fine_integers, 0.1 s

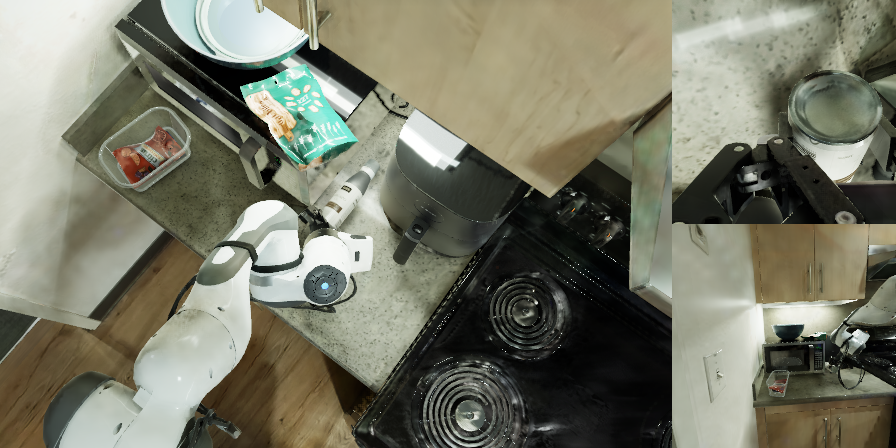R 674 -330 62, 52 4 -85, 57 73 38, 52. Camera 336 -369 1373, 25 1 -97, 7 -100 0
67398,-33015,6213,9540,24482,3223,5221

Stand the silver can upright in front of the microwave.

66239,-31955,7431,9561,24747,3362,1155
